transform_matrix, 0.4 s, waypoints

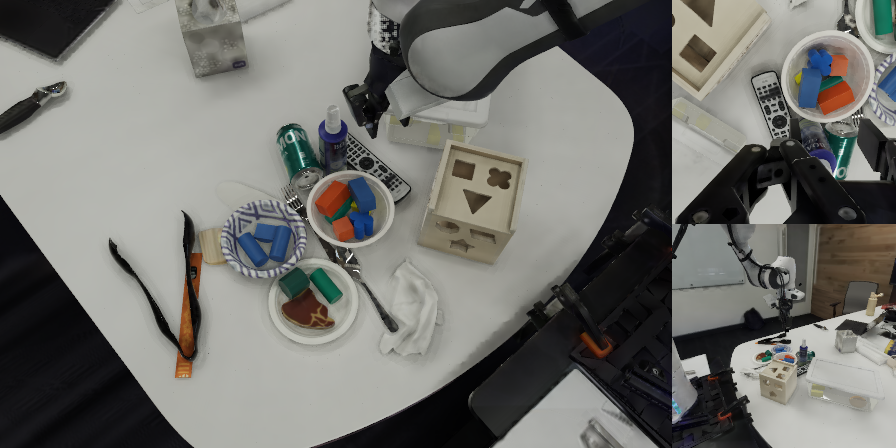R 536 140 286, 0 3 -100, 26 97 2, 47. Camera 219 508 918, 34 -30 -89, -65 -76 0
matrix: -0.966 0.257 0.000 0.536 0.257 0.966 0.026 0.140 0.007 0.025 -1.000 0.286; gripper: 0.047

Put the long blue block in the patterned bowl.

matrix: -0.942 0.336 -0.003 0.568 0.336 0.942 0.007 0.148 0.005 0.005 -1.000 0.110; gripper: 0.048
